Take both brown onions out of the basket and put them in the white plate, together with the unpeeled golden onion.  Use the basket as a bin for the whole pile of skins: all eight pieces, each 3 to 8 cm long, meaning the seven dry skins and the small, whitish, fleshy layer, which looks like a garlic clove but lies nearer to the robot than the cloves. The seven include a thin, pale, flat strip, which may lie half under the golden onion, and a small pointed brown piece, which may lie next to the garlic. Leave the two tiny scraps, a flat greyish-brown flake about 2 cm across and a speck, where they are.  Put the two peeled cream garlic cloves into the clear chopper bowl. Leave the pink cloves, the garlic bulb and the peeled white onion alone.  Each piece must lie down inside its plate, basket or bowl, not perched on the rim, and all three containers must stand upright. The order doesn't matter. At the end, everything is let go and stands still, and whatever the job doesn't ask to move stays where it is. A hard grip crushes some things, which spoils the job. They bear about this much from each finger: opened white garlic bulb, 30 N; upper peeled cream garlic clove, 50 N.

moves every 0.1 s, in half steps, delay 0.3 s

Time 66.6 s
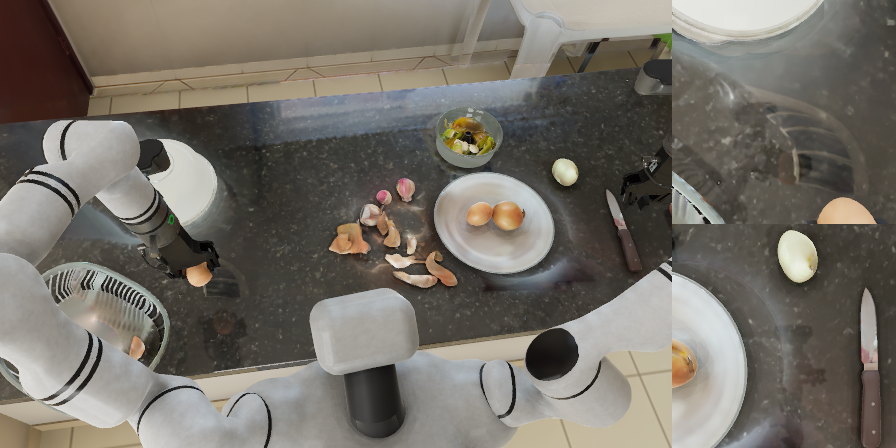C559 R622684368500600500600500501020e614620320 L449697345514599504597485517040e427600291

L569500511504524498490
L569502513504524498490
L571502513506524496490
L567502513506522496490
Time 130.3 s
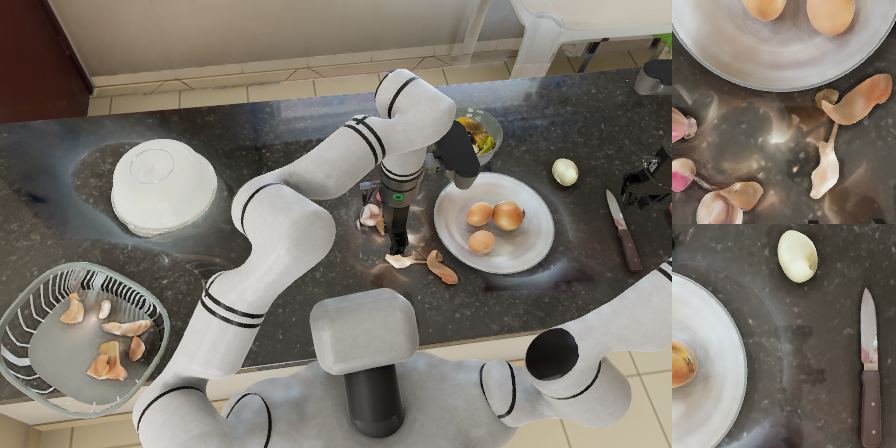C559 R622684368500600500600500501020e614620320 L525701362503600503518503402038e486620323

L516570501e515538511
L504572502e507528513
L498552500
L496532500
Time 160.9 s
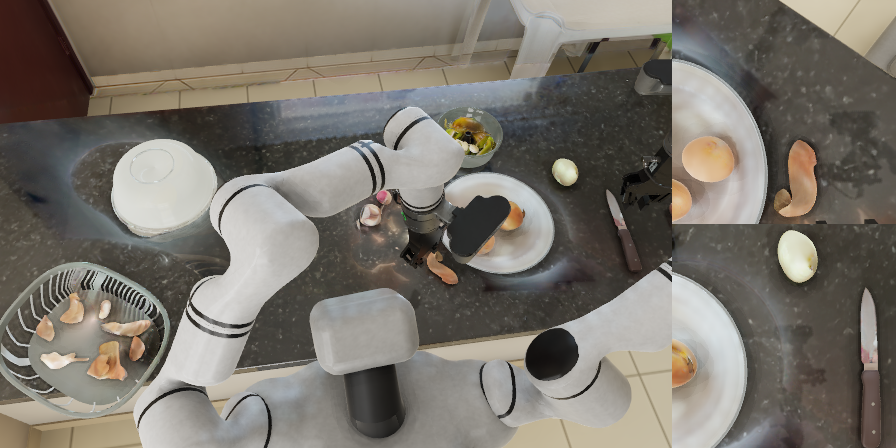C559 R622684368500600500600500501020e614620320 L539700354517598511431520431028e482610316

L516502501500500498500
L516500501
L516500503
L510500503
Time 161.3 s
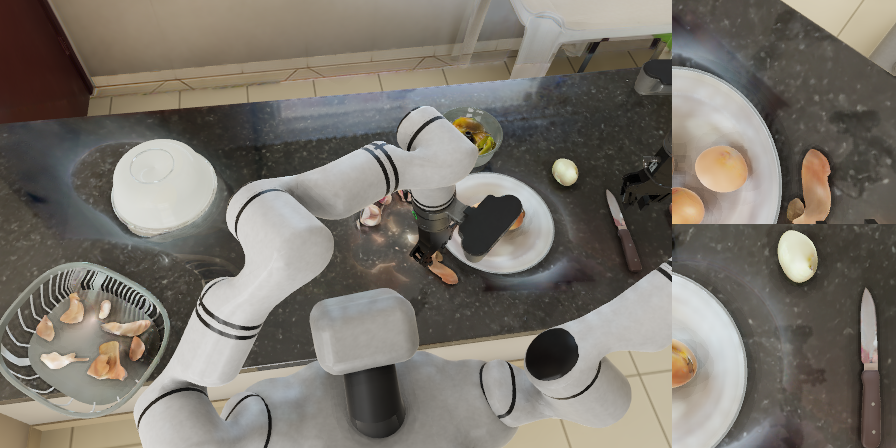C559 R622684368500600500600500501020e614620320 L543701355518598511431520431028e485612316

hold
hold
hold
hold
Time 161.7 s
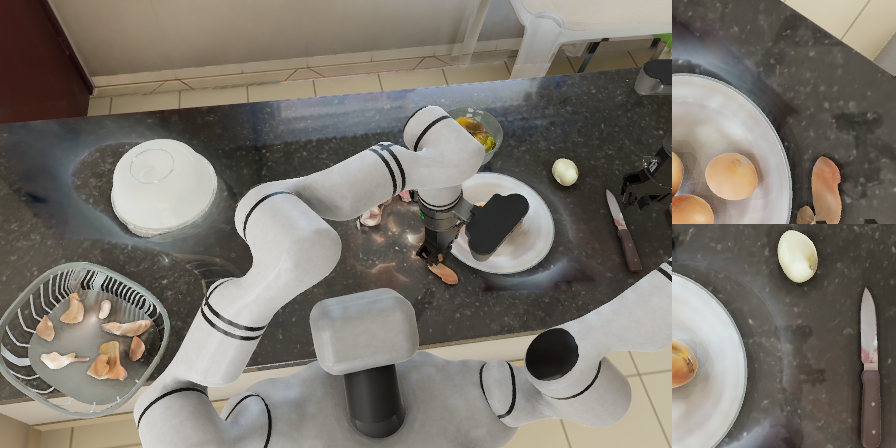C559 R622684368500600500600500501020e614620320 L545701355518598511431521431028e486613316

L515514487
L530526476
L532542474
L527548484
L517556493
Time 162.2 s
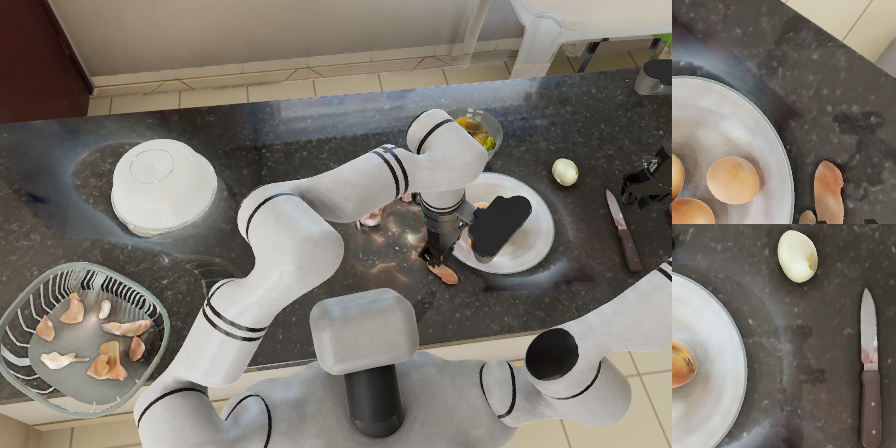C559 R622684368500600500600500501020e614620320 L548703353518598511431521430028e488614316

L512558501
L504552506
L502544506
L502534506
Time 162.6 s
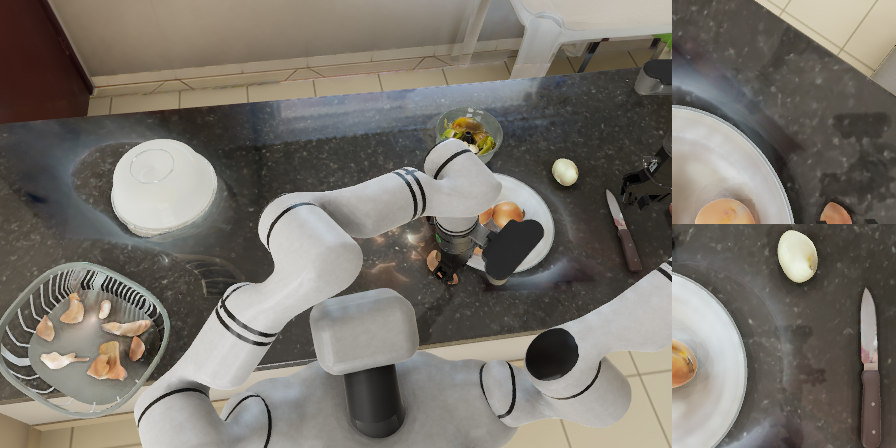C559 R622684368500600500600500501020e614620320 L553713351519598511431521431028e492618316

L500526504
L498518506
L498512506
L498510504500500502490
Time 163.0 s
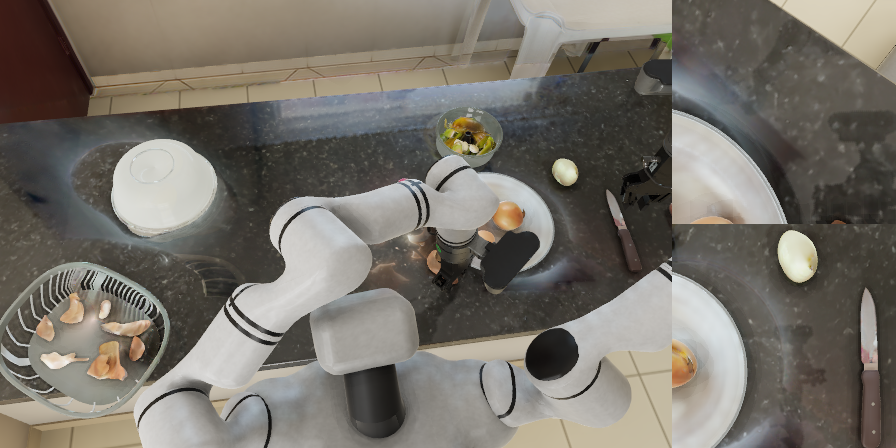C559 R622684368500600500600500501020e614620320 L554720352519598510431521431028e494621317

L498508504500500502490
L498506504502500500493
L496504504
L496502504500500500481
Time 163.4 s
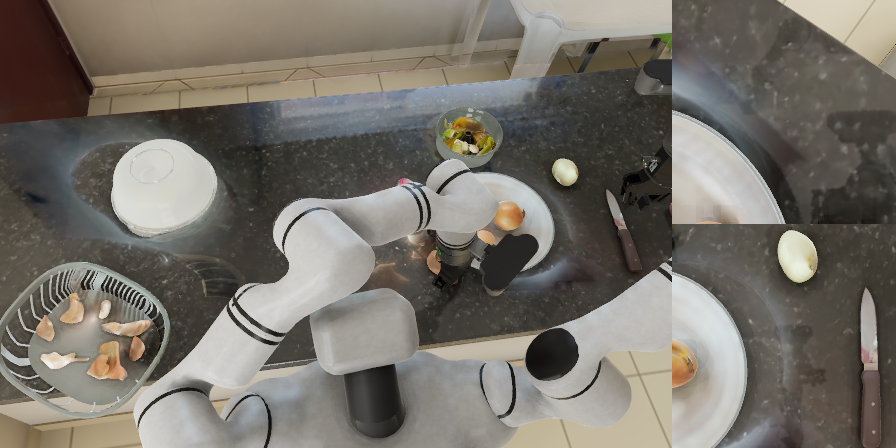C559 R622684368500600500600500501020e614620320 L554721352518598510431520431019e495622318

L496504504500500502482
L496488504500498502491
L498472502502500500494
L502428504502500498494
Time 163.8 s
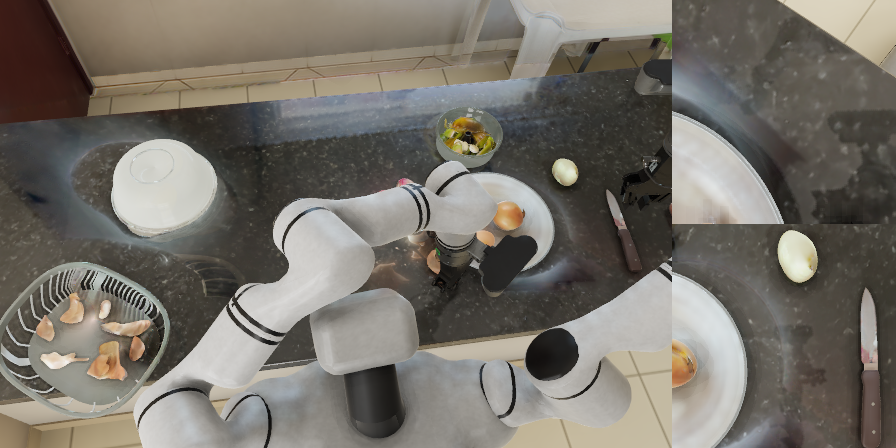C559 R622684368500600500600500501020e614620320 L553721352518598510431520431006e494622317

L502394502500500500494
L506424504
L504472502
hold
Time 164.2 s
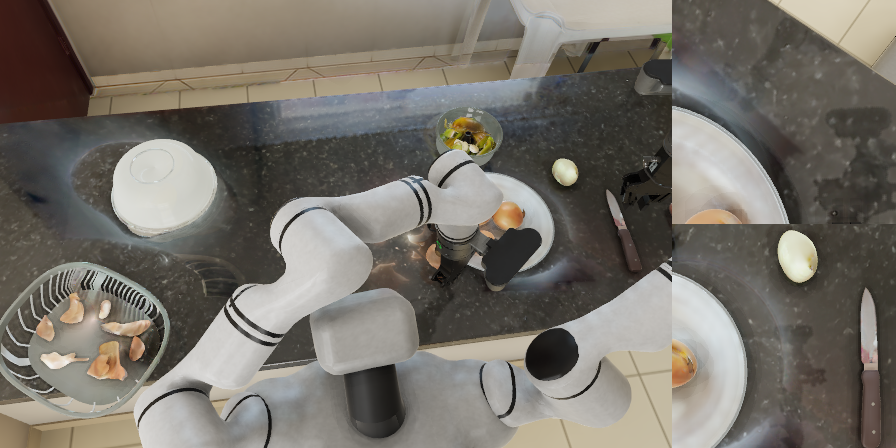C559 R622684368500600500600500501020e614620320 L553710352517598510430520431006e494620316

hold
hold
L474484496500498500494
L449470490
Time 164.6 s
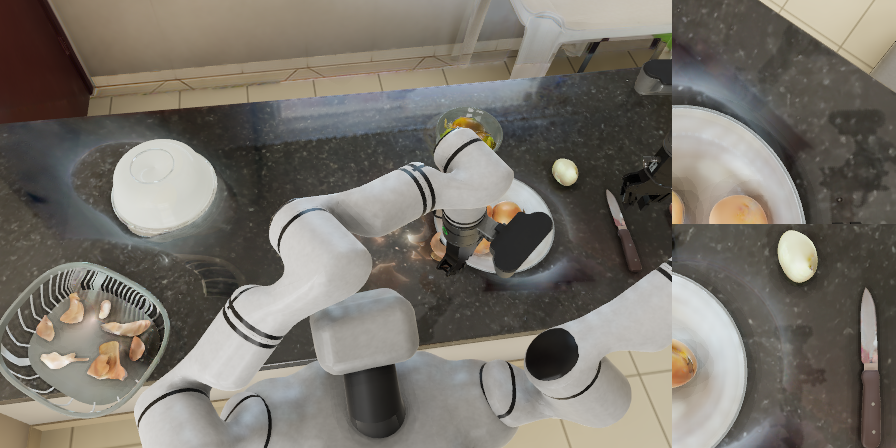C559 R622684368500600500600500501020e614620320 L553706352518598511431520431006e492617315

L438460492500496500494
L434472495500494500494
L430484493498494500494
L428492491498492500494
L428494493498492500494
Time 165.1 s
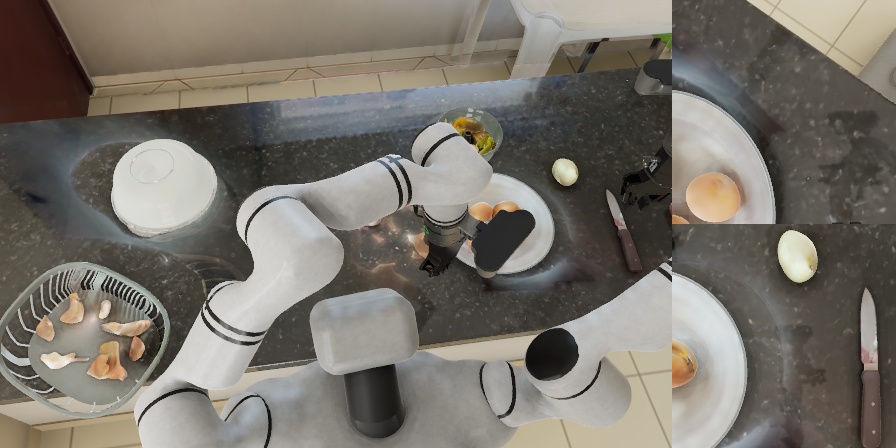C559 R622684368500600500600500501020e614620320 L543702349517598510432519429006e484610314

L424496491498494502494
L426496491500494502494
L429496489500494500494
L427496489498492500494
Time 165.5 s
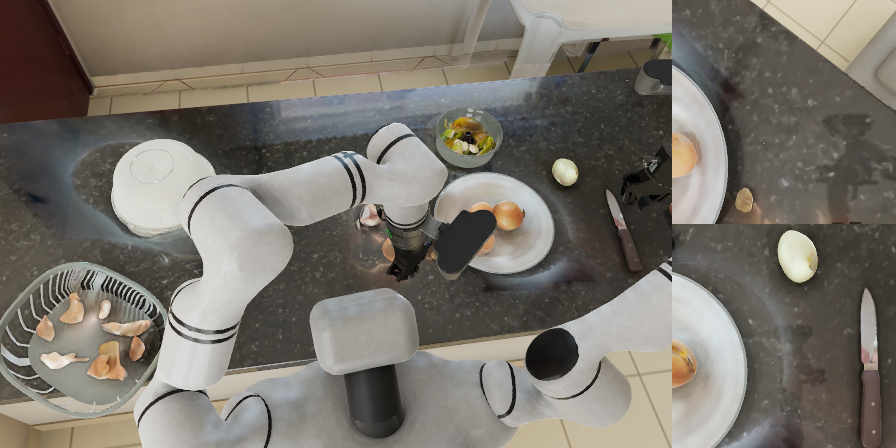C559 R622684368500600500600500501020e614620320 L528701347515598509435517426006e473603312

L426496491498492502494
L428496491498494502494
L426498491500494500494
L426498491500492500494
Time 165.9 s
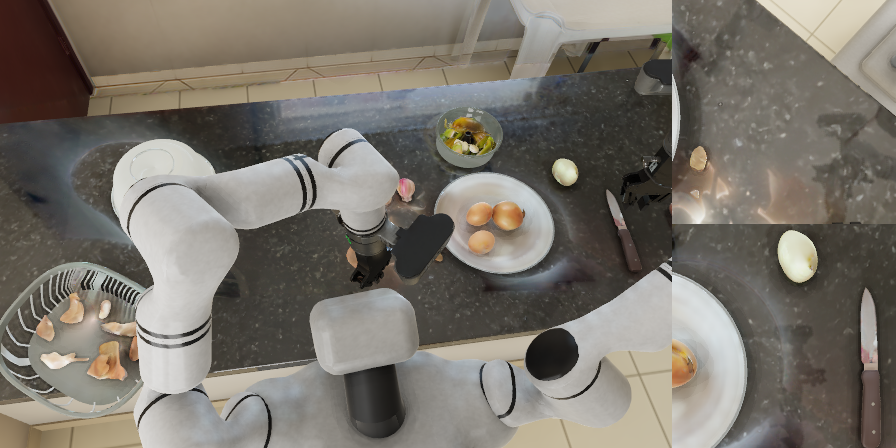C559 R622684368500600500600500501020e614620320 L514701344514599508438515423006e462599308

L429498489498494500494
L429498489498494502494
L427498487498492502494
L427498487498494502494
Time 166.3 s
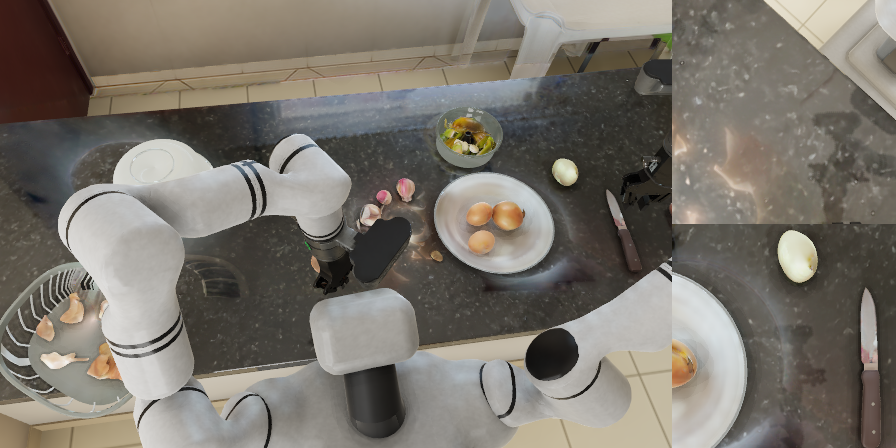C559 R622684368500600500600500501020e614620320 L500701341513599508440514421006e451597304

L425500487498494502494
L429500487498492500494
L429498487498492500494
L427498487498492502494
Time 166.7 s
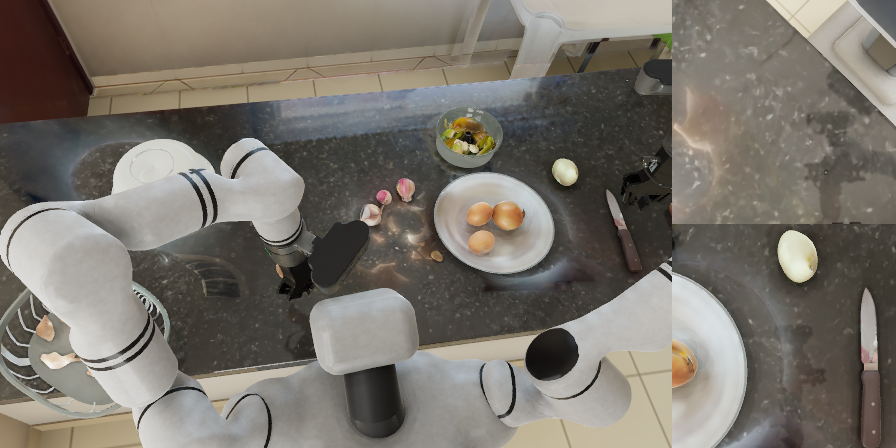C559 R622684368500600500600500501020e614620320 L485701339510599507443511419006e441597299

L429500487498494502494
L429500487498494502494
L425500487498492500494
L427500485498492500494
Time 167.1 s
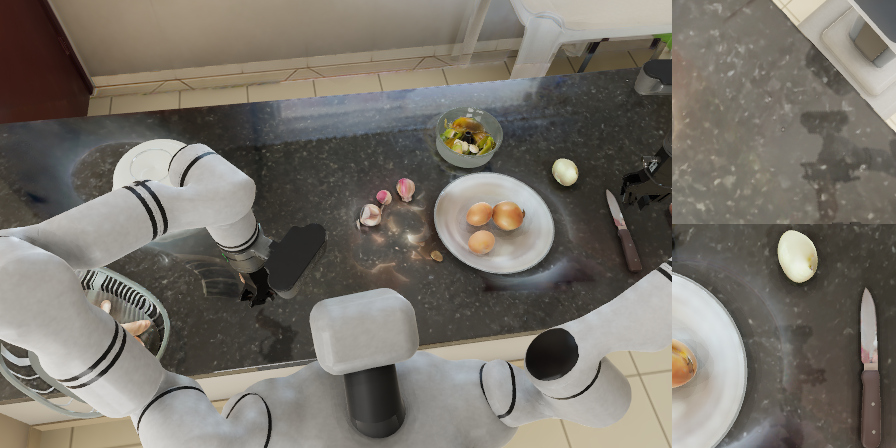C559 R622684368500600500600500501020e614620320 L471701336509599506446510417006e431599294

L429500485498492502494
L429500485500492502494
L429500485500492502494
L429500485498492500494
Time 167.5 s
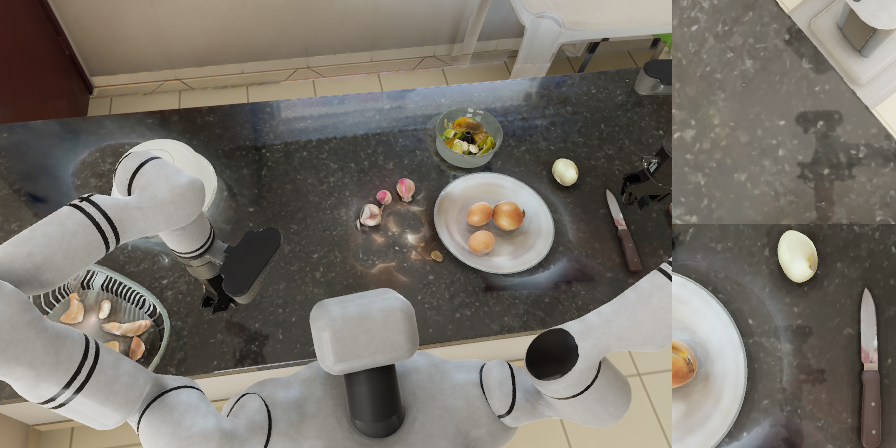C559 R622684368500600500600500501020e614620320 L457701333507600505449508414006e423602287

L427500485498492500494
L427500487498492502494
L429500487498492502494
L427500487498492502494
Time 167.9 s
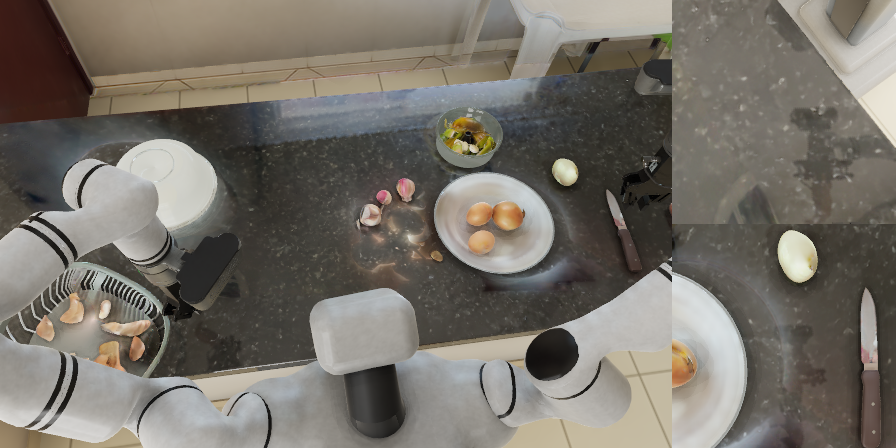C559 R622684368500600500600500501020e614620320 L440701330506600504452506412006e417605280

L429500485498492502494
L429500485498490502494
L427500485498490502494
L427502485500492502494
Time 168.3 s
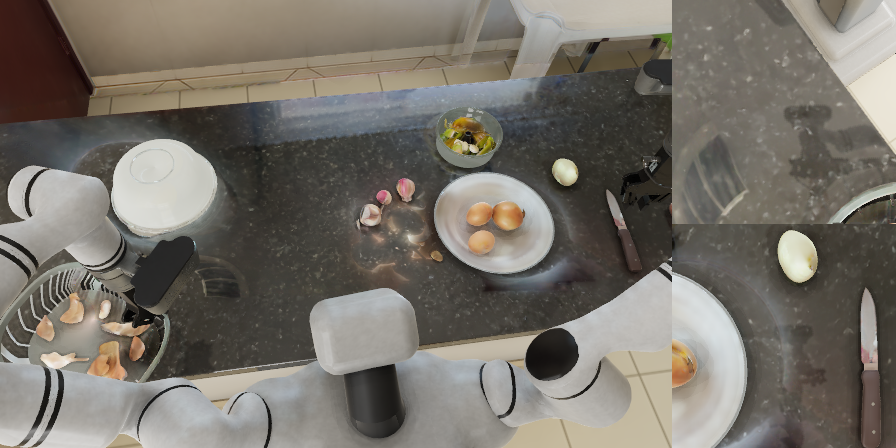C559 R622684368500600500600500501020e614620320 L426700327504600502455504411006e414608275

L427502485500492502494
L427502483498492502494
L427502483498492502494
L435522485498490502494
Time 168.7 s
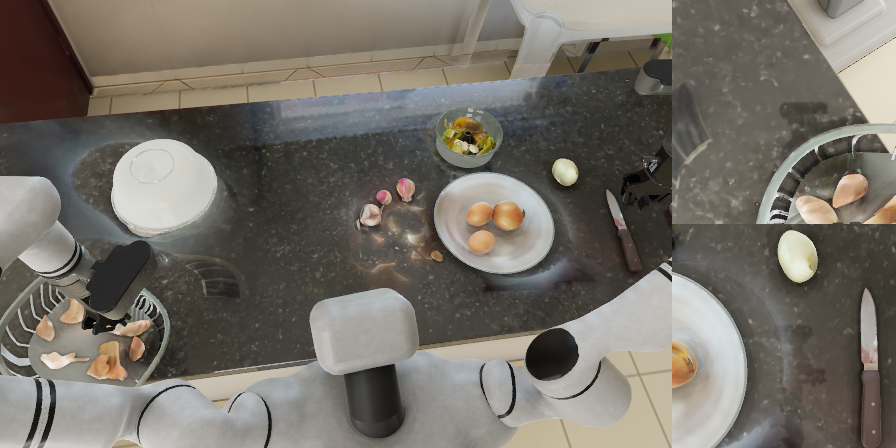C559 R622684368500600500600500501020e614620320 L412701325502600502459503409006e412610272

L443540486498490502494
L453544489498492502494
L474526492
L490526495
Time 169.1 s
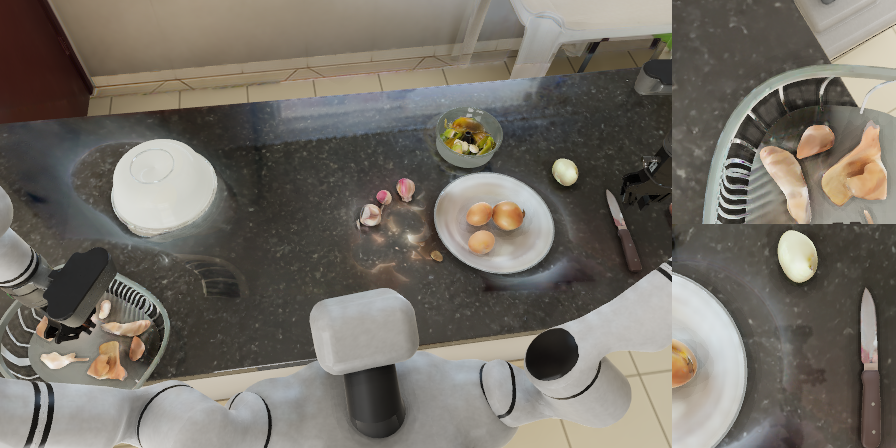C559 R622684368500600500600500501020e614620320 L401704322501600501462502407006e412610272

L498534498
L498536496
L500528496
L500524496
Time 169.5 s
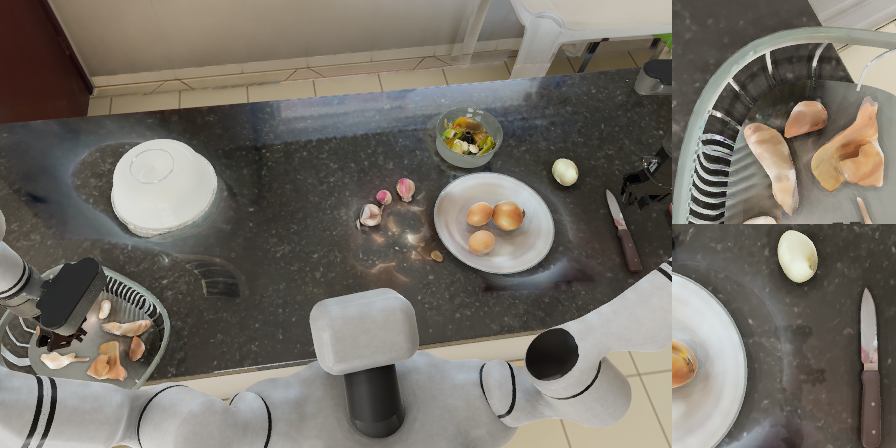C559 R622684368500600500600500501020e614620320 L397711322501600501465501407006e413609274

L500520496
L498518496498498502494
L498516496
L498516496
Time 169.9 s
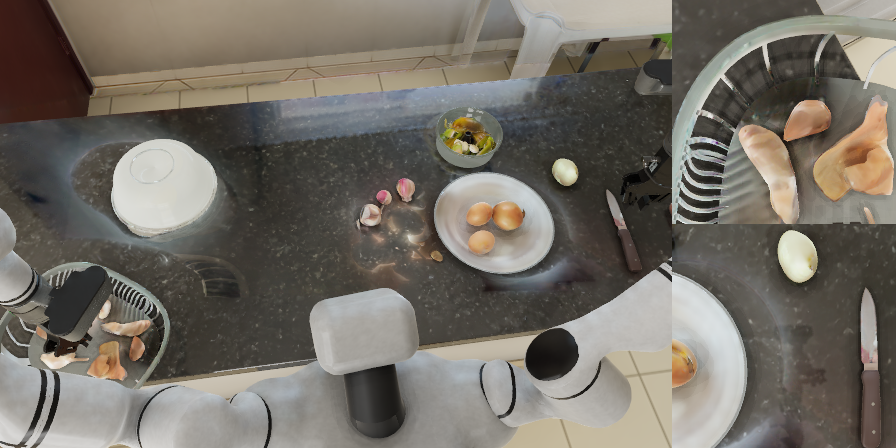C559 R622684368500600500600500501020e614620320 L397715322500600501465501407006e413609276

L498514496
L500508496
L500504496
L500502496
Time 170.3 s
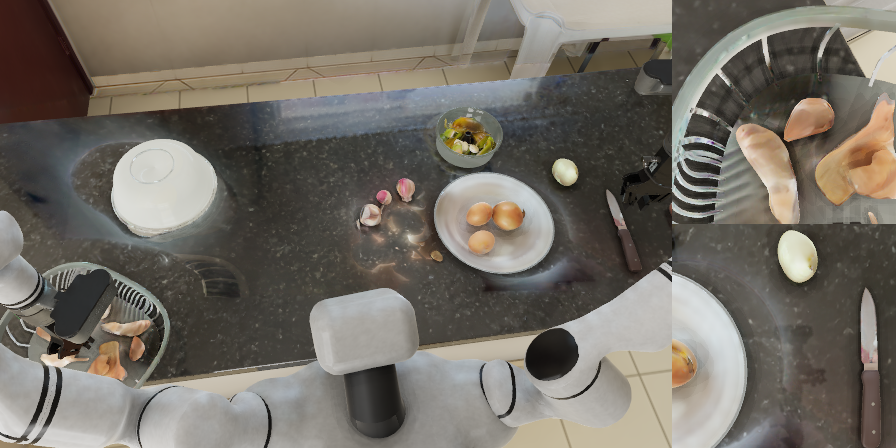C559 R622684368500600500600500501020e614620320 L397718322500600501465501406006e413608278

L500502496
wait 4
L500500498500500500522
L500498500500500500522
R500500500500500500540 L500468500500500500518
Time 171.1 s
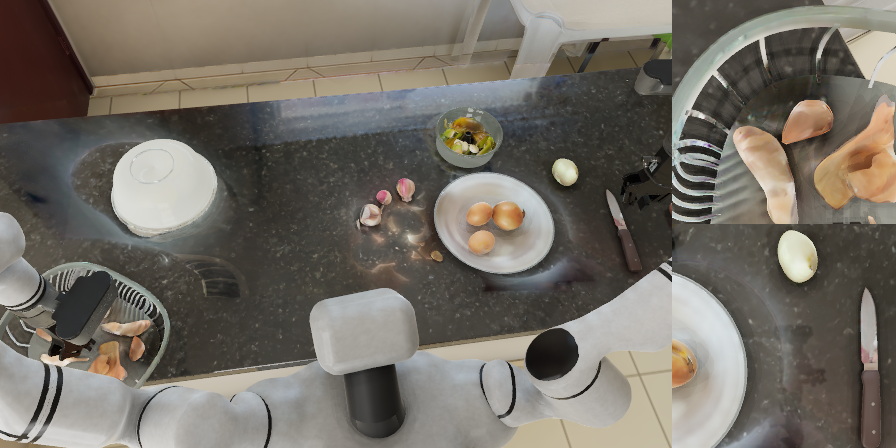C559 R622684368500600500600500501020e614620320 L397718322500600500465500406006e413608278

R500500500500500500540 L500438502
R500500500500500500530 L499424508
R500500500500500500511 L500454506
L492454503
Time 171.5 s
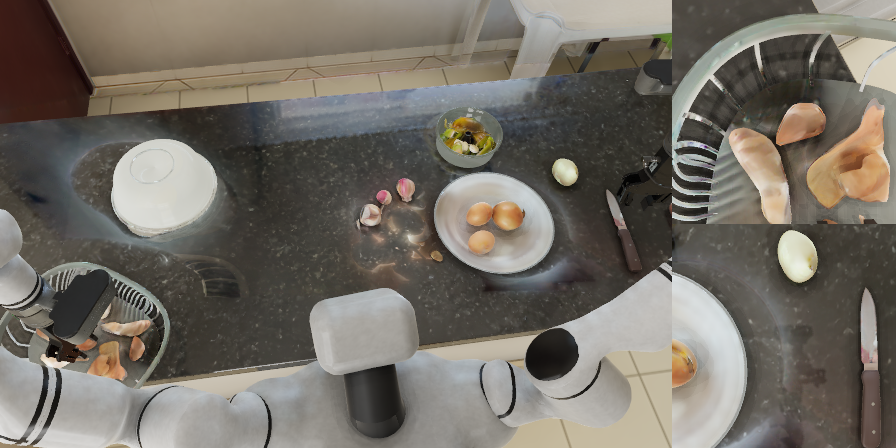C559 R622684368500600500600500501051e614620320 L397713321500600499465499406027e413609276

L482440501
L478428504
L470440502
L464454503
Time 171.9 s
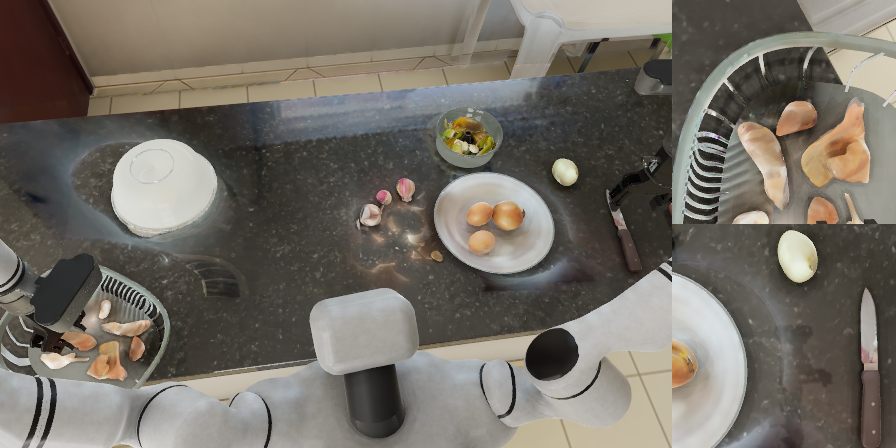C559 R622684368500600500600500501061e614620320 L396702321500600500465500406027e412609273

L466466502
L478480498
L482486499498498500534
L482486499498500500534
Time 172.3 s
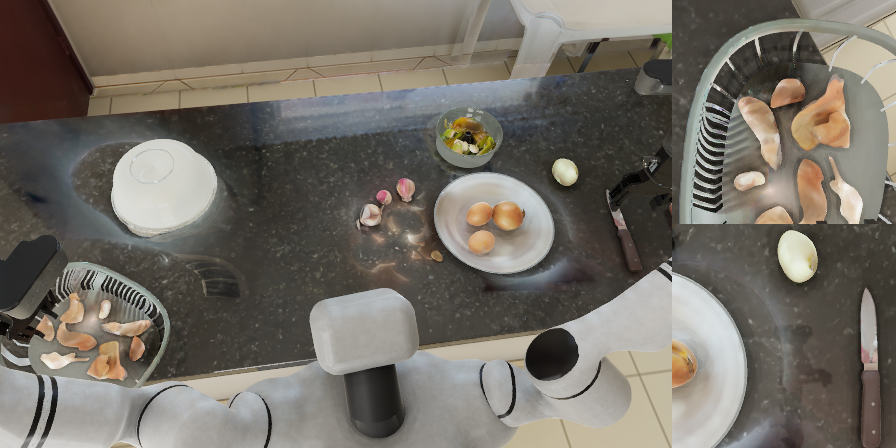C559 R622684368500600500600500501061e614620320 L389692321500600501465500406027e413609274

L482488501500500500523
L486490499500500500506
Re494490500 L488492499
Re492490499 L488492499
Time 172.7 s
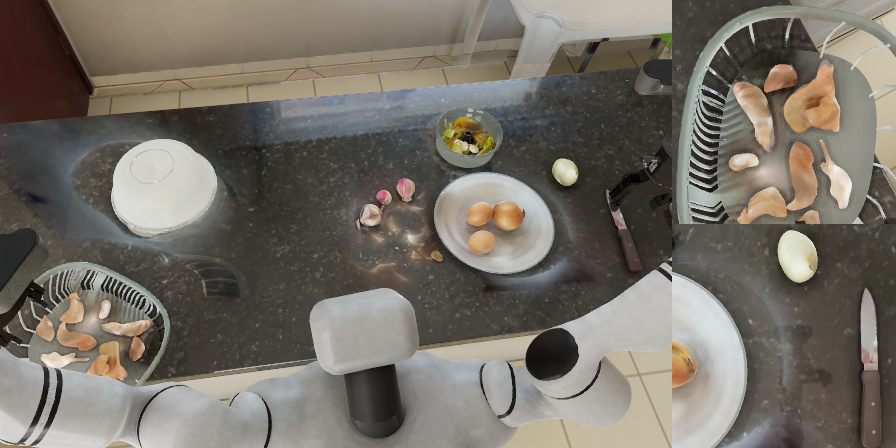C559 R622684368500600500600500501061e614619320 L385689321500600500465500406060e413608277

R498494506 L488492499
L488492499
L494494500
hold
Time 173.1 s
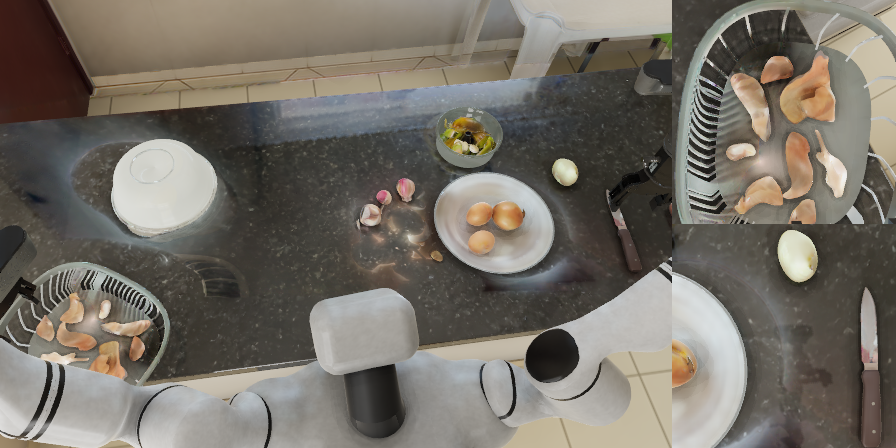C559 R622684369500600500600500501061e613619319 L383688321500600500465500406061e414608279

hold
hold
hold
hold
